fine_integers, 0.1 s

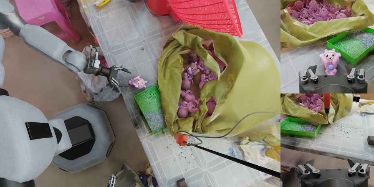R 298 -330 101, 79 23 -58, 27 -96 -1, 90. L 482 133 64, 70 -48 -54, -58 -82 -2, 76. Camera 441 -126 1054, 7 16 -98, 92 -39 0
29807,-33014,10150,-26529,-3658,-13736,8980,48247,13293,6425,24172,-7815,13342,7614

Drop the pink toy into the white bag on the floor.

29807,-33014,10150,-26529,-3658,-13736,8980,49088,12639,5783,24124,-7656,13144,7682
